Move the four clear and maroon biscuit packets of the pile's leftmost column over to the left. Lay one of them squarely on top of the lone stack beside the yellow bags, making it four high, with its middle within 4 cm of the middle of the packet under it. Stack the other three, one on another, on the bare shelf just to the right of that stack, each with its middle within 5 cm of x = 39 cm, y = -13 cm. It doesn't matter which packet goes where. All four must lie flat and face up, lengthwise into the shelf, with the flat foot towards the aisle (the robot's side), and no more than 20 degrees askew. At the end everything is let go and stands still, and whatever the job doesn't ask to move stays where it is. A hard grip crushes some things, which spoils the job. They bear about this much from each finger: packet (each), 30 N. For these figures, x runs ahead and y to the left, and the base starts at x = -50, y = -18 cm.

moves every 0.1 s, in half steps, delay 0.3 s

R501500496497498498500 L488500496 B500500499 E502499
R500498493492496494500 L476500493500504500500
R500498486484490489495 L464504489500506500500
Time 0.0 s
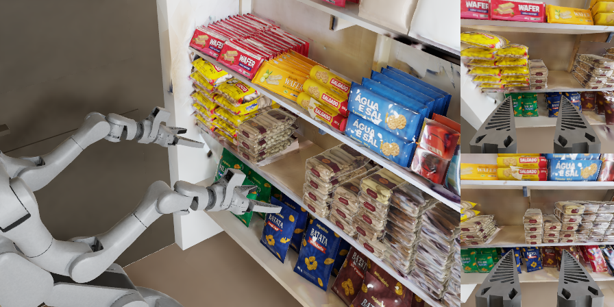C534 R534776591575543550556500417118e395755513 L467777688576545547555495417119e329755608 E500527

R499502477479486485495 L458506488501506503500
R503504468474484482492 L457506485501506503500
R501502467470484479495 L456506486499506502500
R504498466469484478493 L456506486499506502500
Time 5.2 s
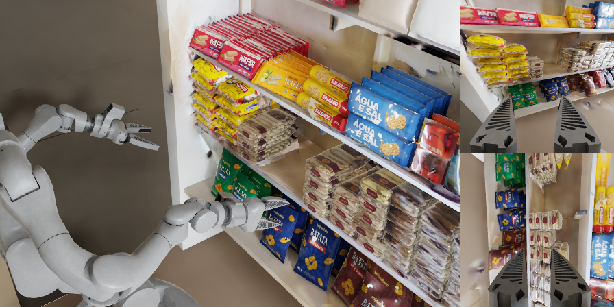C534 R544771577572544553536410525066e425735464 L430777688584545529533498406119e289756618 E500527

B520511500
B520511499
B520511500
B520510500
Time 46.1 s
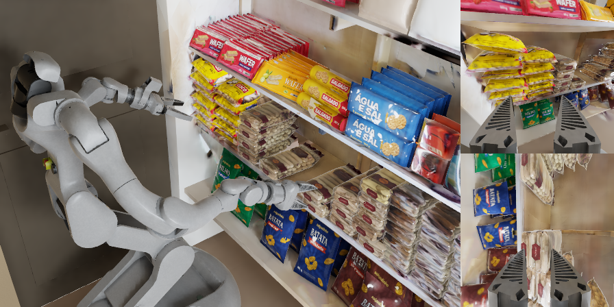C534 R574801632570549552540413528065e450745528 L457777739584545529533498406119e316756669 E500527

R499506504515500479500
R497514508515500479500
R495520511515498479500
R489522509508498489495
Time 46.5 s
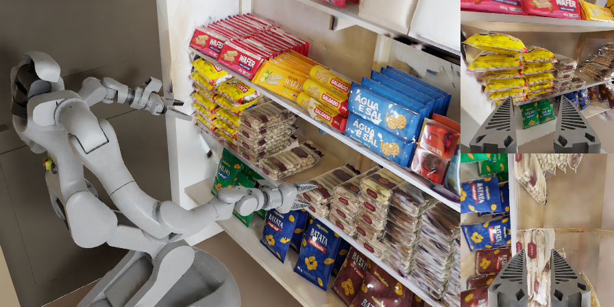C534 R576797632578530556525405517065e446749529 L457777739584545529533498406119e316756669 E500527

R491516506501498498495
R494504505500498500491
R495504504500500500491
R496504502500500500491
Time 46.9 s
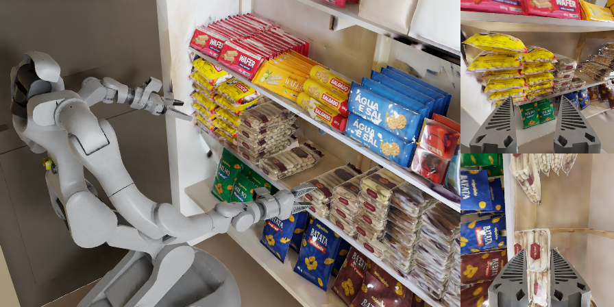C534 R575799633579521558518402511059e443752532 L457777739584545529533498406119e316756669 E500527

R497504501498500499491
R497504501498500499491
R498504499500500500491
R498502499500500500491
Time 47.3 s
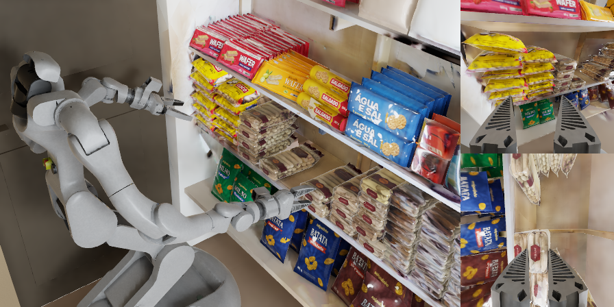C534 R575799633579521558518402511049e443752532 L457777739584545529533498406119e316756669 E500527

R497502501500500500495
R497502501500500500495
R495492504500500500495
R494482505500500500505
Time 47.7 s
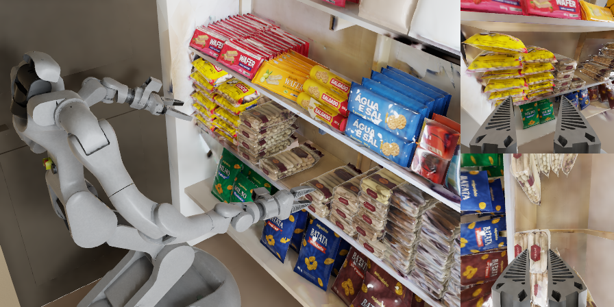C534 R575799633579521558518402511047e443752532 L457777739584545529533498406119e316756669 E500527

R495474507
R499472502
R501480498
R503492495
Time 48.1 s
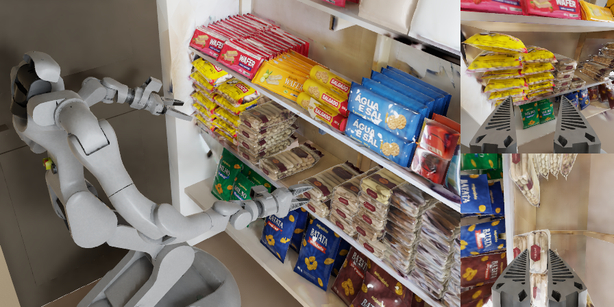C534 R573796635579521558518402511047e443752531 L457777739584545529533498406119e316756669 E500527

R506496492
R507494493
R506494495
R506494495
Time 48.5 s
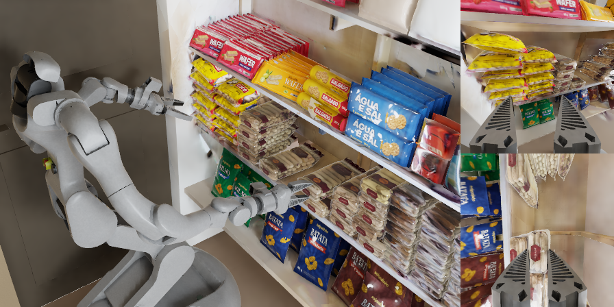C534 R573795635579521558518402511047e443751531 L457777739584545529533498406119e316756669 E500527

R503496495
R502498497
hold
hold
R493496510
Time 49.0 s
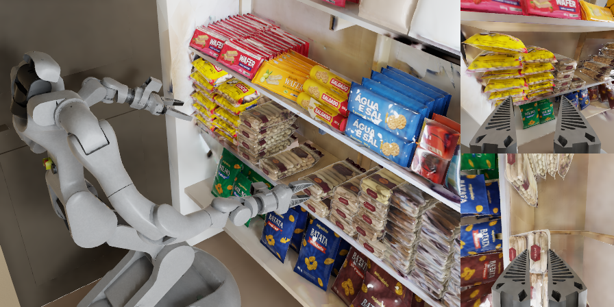C534 R574794635579521558518402511047e443751530 L457777739584545529533498406119e316756669 E500527

R487494522
R471492545
R458492564
R469490552
R470488550
